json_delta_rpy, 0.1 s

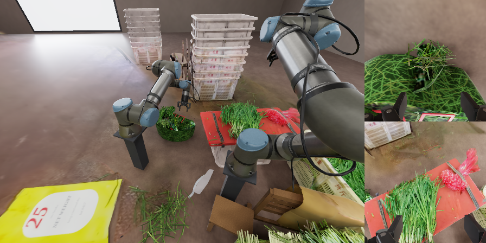R 367 -417 465, 48 1 -88, 0 -100 -1, 88. L 649 237 -201, -50 -6 -86, 12 -99 1, 78. Camera -533 -241 745, 70 29 -65, 38 -92 0

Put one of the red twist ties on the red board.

{"left": {"position": {"x": 0.3, "y": 0.1, "z": -1.2}, "rotation": {"roll": 0.1, "pitch": 0.3, "yaw": 0.0}, "grip": 1.00}}
